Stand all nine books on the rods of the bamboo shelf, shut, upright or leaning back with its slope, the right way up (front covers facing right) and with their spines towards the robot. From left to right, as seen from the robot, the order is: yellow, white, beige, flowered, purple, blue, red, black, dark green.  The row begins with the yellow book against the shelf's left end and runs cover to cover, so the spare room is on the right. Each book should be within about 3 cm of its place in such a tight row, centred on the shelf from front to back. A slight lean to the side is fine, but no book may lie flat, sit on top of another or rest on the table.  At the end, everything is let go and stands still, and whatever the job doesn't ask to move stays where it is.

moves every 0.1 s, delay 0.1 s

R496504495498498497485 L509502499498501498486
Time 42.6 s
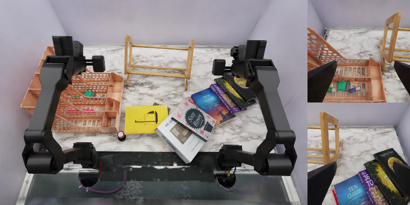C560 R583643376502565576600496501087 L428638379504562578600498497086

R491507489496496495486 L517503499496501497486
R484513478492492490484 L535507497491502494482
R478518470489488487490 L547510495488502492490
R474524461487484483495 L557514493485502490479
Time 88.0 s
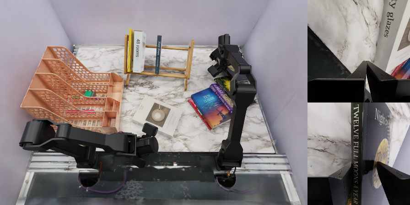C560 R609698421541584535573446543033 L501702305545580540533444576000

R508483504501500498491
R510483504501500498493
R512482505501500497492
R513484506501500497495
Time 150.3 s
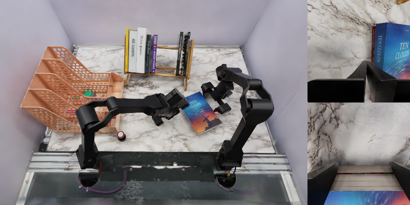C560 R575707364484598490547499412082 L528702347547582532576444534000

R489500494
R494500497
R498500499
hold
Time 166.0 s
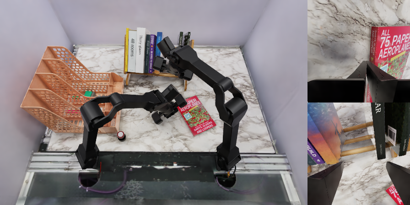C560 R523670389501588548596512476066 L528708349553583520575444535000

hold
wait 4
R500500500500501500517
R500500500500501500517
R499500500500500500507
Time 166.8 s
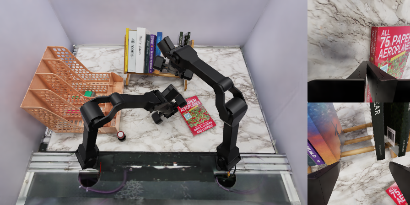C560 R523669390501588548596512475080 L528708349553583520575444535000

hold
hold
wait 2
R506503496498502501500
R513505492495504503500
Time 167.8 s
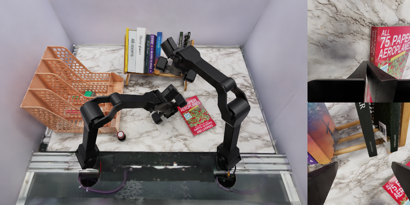C560 R526671388501590544595513471083 L528708349553583520575444535000

hold
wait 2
R535518480487513506500
R570536460473526513500
R572542461472528513500
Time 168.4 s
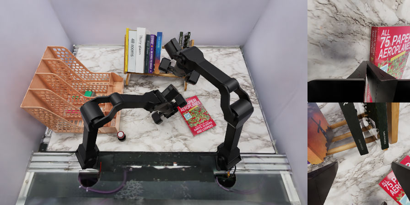C560 R534674383501594535590514460083 L528708349553583520575444535000

R555537472478523510500
R545533481484518507500
R546535482484519507500
R545537482485520508500
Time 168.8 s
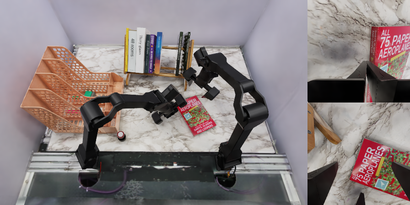C560 R555686374495599509572510432083 L528708349553583520575444535000

R545537483486520508500
R535529486489516506500
R525521488492512505500
R511511494496505503500
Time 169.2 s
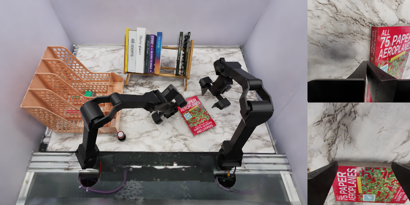C560 R574700367484598492549501413083 L528708349553583520575444535000

R503504497
hold
hold
hold
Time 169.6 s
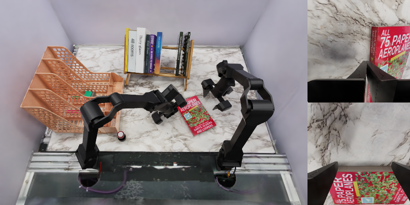C560 R575702366482598490547500412083 L528708349553583520575444535000

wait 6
R496507499
R492513498
R489512497
R490508496
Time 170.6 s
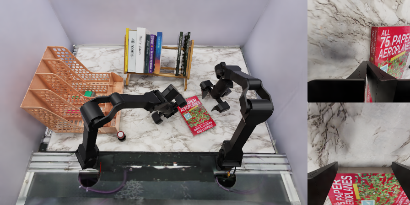C560 R573705366482598490547500412083 L528708349553583520575444535000

R492504496
R492502496
R495500499
hold
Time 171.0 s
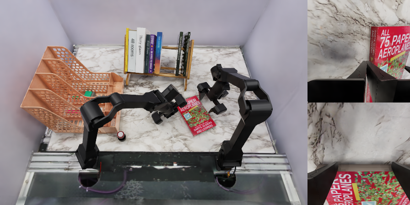C560 R571707364482598490547500412083 L528708349553583520575444535000

hold
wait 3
L503507501
L507513504
L510511505
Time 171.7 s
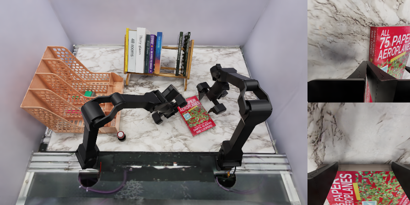C560 R570706364482598490547500412083 L529710350553583520575444535000

L511504505
L509500505
L507500503
L506499503
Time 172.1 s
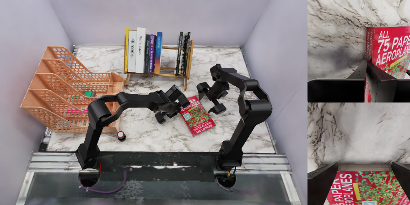C560 R570707364482598490547500412083 L533712351553583520575444534000

L507499503
L507497503
L507495503
R498500499 L505490502
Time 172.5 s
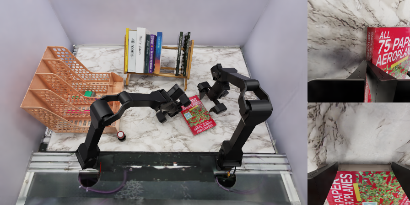C560 R571707365484598492546500411083 L534712352551584519576445535000

R498500499 L505485502
R498501499 L505480502501501498500
R497501499 L506477502501501497500
R497501498 L508476503502500496500
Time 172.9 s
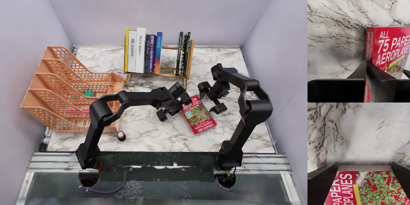C560 R572707365484598492546500411083 L534707353551584519576446536000

R497501497 L509476503502500496500
R497502497 L511474504502501495500
R496502498 L512473505502501495500
R496502498 L513476505502500496500
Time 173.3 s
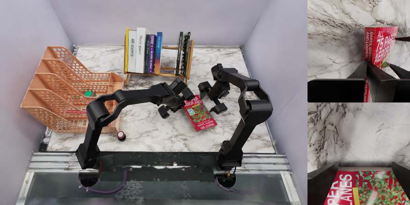C560 R572707366485599493545500411083 L537699354554582520574442534000

R496502497 L512479505502500496500
R496502497498499503500 L513482505502501496500
R495502497498499503500 L513483505502500497500
R495500498498499505500 L514485506502500497500
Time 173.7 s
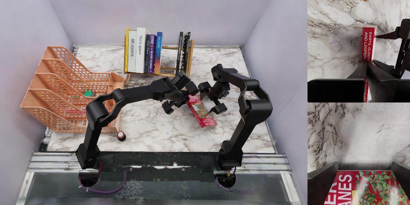C560 R572708366484598492545500411083 L542690356559577523570437532000

R496500498497499506500 L514488506
R497500499497499507500 L514490507501500498500
R498499499497499507500 L514492506501500498500
R497498499497499507500 L514494507501500498500
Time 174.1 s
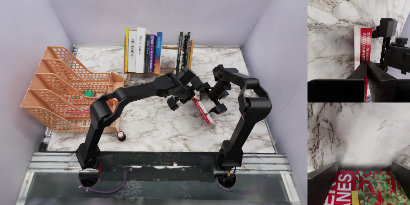C560 R571708365477597488546500411083 L548684359562574524568433530000

R498499500497499507500 L514494507501500498500
R499499500497500506500 L515496507500500498500
R499499500498500506500 L515497507500500498500
R505496501499500503500 L515498507
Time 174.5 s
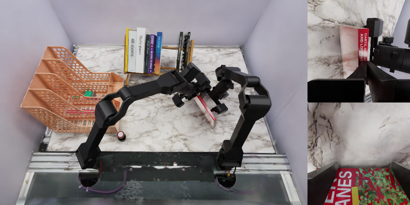C560 R571708365468593484546500411083 L555681362565571525565430529000

R512495503 L514499507501500499500
R522488504501498500500 L512500505
R530482505502495499500 L510500505500500499500
R529470504507486497487 L508502504
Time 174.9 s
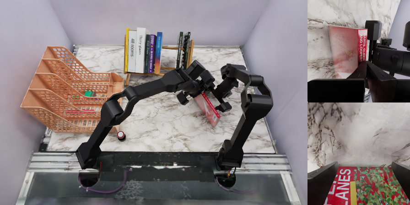C560 R576704366466592483548502412083 L560680365567570526564429528000

R524462502511479495487 L507502503500500499500
R517460499512475494484 L504501501499498493500
R513462497512474493489 L502501500497496488500
R508466494511474493481 L500502499495494481500
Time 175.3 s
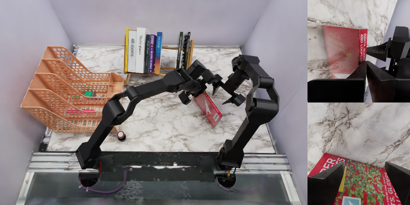C560 R584692366474596487568508427062 L562680365569568527561426529000

R504468492511474494494 L500502499494494478500
R500472489511474494493 L500503499493495476500
R497473488511474493507 L500502499492496476500
R492477487511473493500 L499503498492498478500
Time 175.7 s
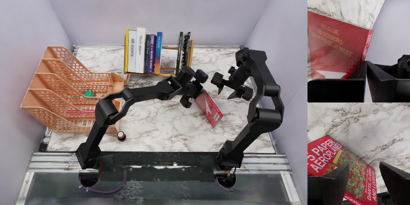C560 R586677360487599496592511462044 L564681365585543529530414541000

R489480487511473493500 L499503499493499481500
R485486487510473493500 L499503499494500484500
R483489487510474493500 L500503498494500486500
R480495488510474493500 L500503499496500492500
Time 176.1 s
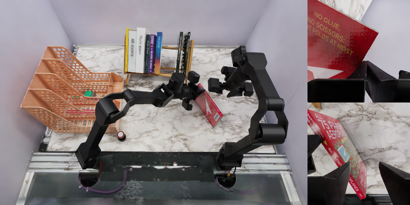C560 R582671355494600506600506496043 L565681365593524528508413548000

R478499489510473493500 L500503499498500498500
R479506490509473492500 L500503499
R482510491509474492500 L500503499
R490508495505485495500 L500504499
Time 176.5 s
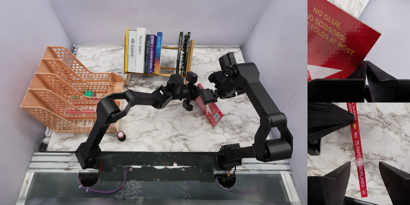C560 R573671349500598519593493537043 L566680365595518527501414551000

R497503499502495498500 L500504499
R501499501 L500502499
L500502499
L500502499
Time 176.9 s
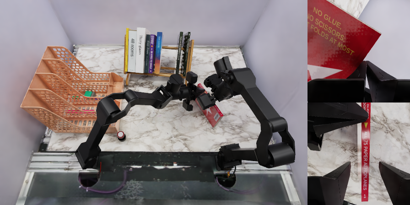C560 R572673348501597522589489545043 L566680365595518527501414551000

L500502499
L500502499
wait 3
R500508501493501499500
R500515502487501499500
R501518502487501498500
R500518501490500498500
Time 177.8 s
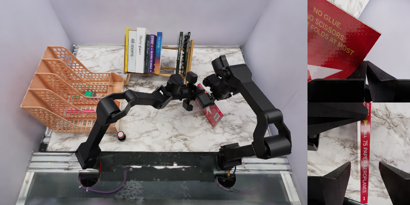C560 R572676349503599512589492545043 L566680365594518528501414551000

R500519500491500498500
R500519499490500499500
R501511499494500499460
R500503500498500500460
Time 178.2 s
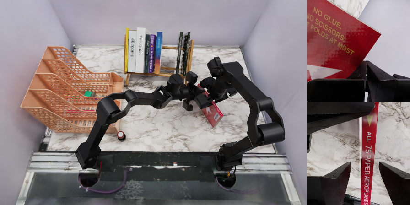C560 R572683349505600499589496546036 L566680365594518528501414551000

R500500500500500500471
R500500500500500500487
R500500500500500500487
R500500500500500500487
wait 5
L494495502
L489489502500499500500
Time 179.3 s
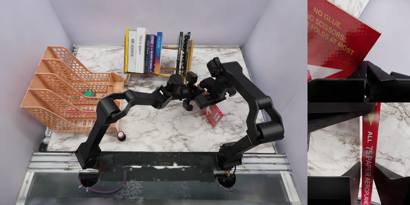C560 R572683349505600498589497546013 L565680364595518527501414551000

L472491497499497502500
L459493492498496504500
R499493500501500500490 L451497480496496509515
R499487501502501500490 L450500469493496514515
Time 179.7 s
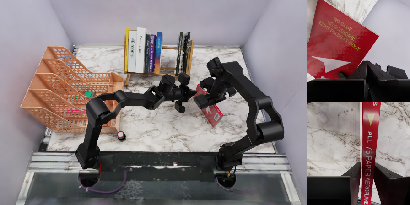C560 R572683349505600498589497546013 L553680361592526529506417555001

R495478502506505502490 L450504463492497516528
R491471503511508503490 L450504463493497515512
R486466505516512505490 L449505464493497514523
R484465506519513506490 L450504464494496513513
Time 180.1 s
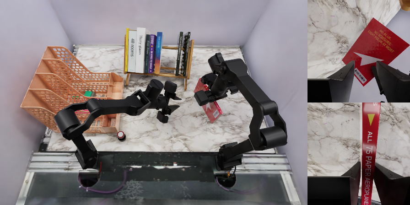C560 R569674350502600509592494539013 L531683346583549528522427564034

R480465509520513507490 L450505464494496512523
R478465510520513508490 L450506464494497512513
R473465514520511510490 L458505471495498509508
R469466517520510511490 L466503478497498507500
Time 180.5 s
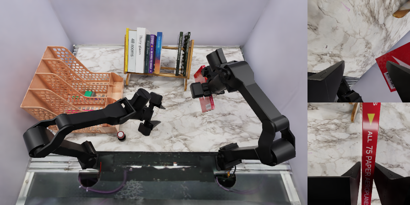C560 R561661354497593536598495520013 L510686331570566526532438572061

R470473517515507509490 L483499489499498502500
R474479515511504507490 L496496498
R487490509506502504490 L502494503
R496497504 L502494503
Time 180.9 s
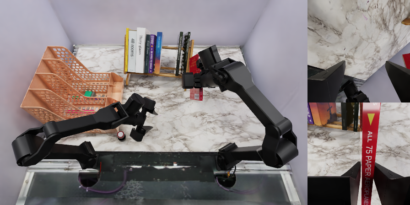C560 R550652360492585553599503511013 L503687326567570525534442574060

L501495502
L501495502
L501496502
L501497501
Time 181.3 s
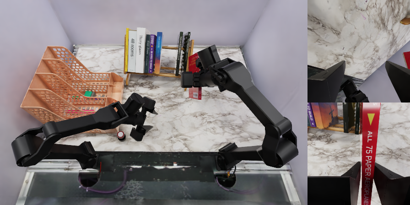C560 R549651361491583555599503511013 L503686327567570525533441574060

hold
hold
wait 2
R495498504501501501490
R490496508502500502490
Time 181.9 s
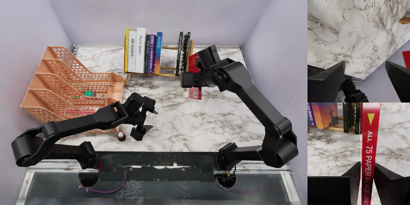C560 R549651361491583555599503511013 L504686327568569526533440573060

R481492515504500504490
R474488520505500506490
R468487525506500506490
R467488529507501507490
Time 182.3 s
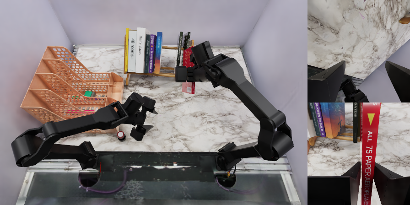C560 R543649366488580559599507511013 L504685327568569526533440573060

R467492533507502506490
R469495535506502505490
R473501537505503502490
R477505539505503501490
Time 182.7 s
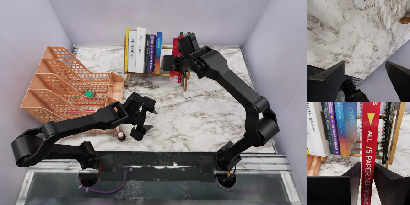C560 R529646379483573566599514510013 L504685327568569526533440573060

R481512540504504499490
R484517540502504498490
R489524538500504497490
R491527536499504496490
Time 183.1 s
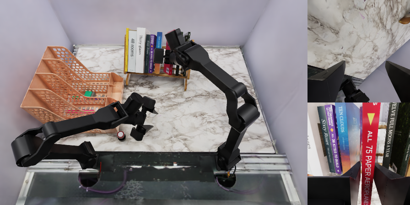C560 R521653397488570570599511506013 L504685327568569526533440573060

R493529531499504496490
R495529528499503496490
R496526521498502497490
R497520517498502498490
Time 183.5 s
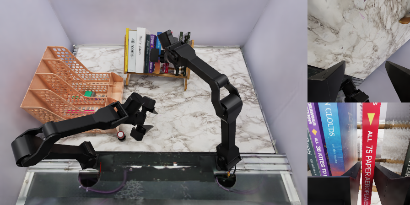C560 R518666409495573569600506501013 L504685327568569526533440573060

R492511509
R487503503
R487500501
R490499501
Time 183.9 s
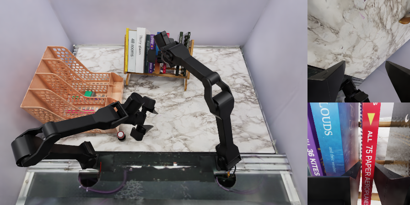C560 R516670413498574568600504500013 L504685327568569526533440573060

R495503501
R497505500
R498504499500500500514
R499501500500500500510
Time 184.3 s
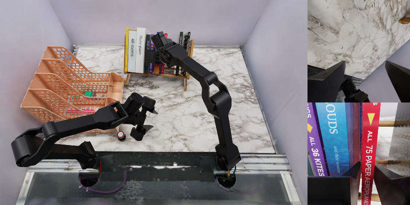C560 R514671413498573568600503499013 L504685327568569526533440573060

R499500500500500500509
R499500500500500500495
hold
hold
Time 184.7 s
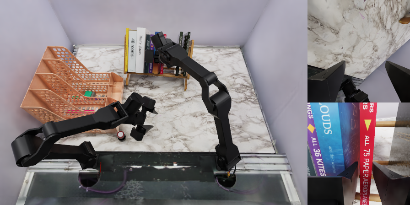C560 R513671413498573568600504499021 L504685327568569526533440573060

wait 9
R500494492
R500489484
R505480471
R512473463
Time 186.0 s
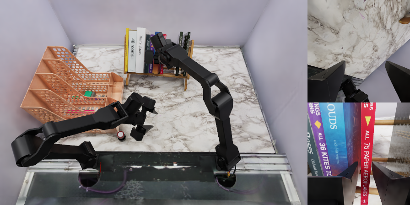C560 R513668409498573568600503500021 L504685327568569526533440573060

R536478474498502498524
R557486488497504496524
R559494498497504496535
R548497499498503497520
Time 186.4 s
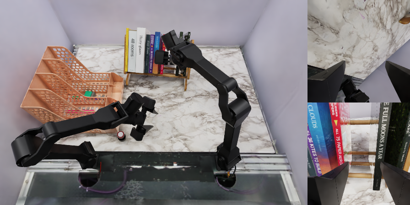C560 R529660400503575566600501496052 L504685327568569526533440573060

R523499499499501498512
R508500499
hold
hold
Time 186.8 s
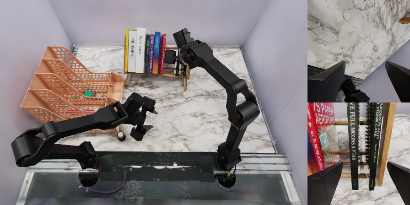C560 R537659400505576565600498495069 L504685327568569526533440573060

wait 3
R500505507
R500509514500501499500
R501511518
R500511517
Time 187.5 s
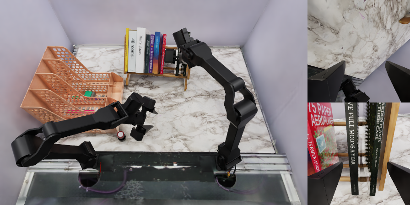C560 R537661403506576565600498494069 L504685327568569526533440573060

R501510516
R502510516
R500506510501500500460
R500502504501500500460
